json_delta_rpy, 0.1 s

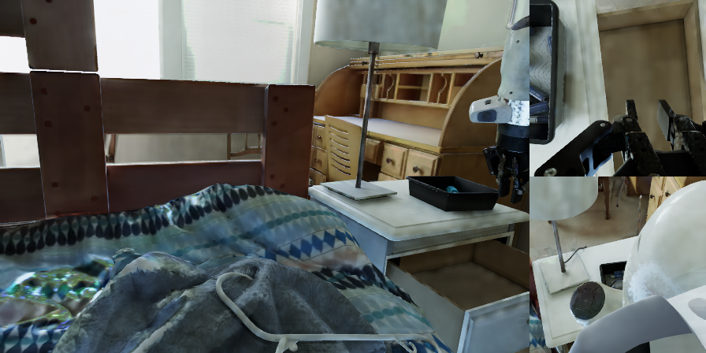R 367 -212 156, -1 -33 -95, -85 50 -17, 26. Camera 280 671 359, 63 -73 -25, -75 -66 4

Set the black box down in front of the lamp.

{"arm": {"position": {"x": 7.8, "y": -9.0, "z": -1.1}, "rotation": {"roll": -0.2, "pitch": -0.1, "yaw": -0.5}, "grip": 0.28}}
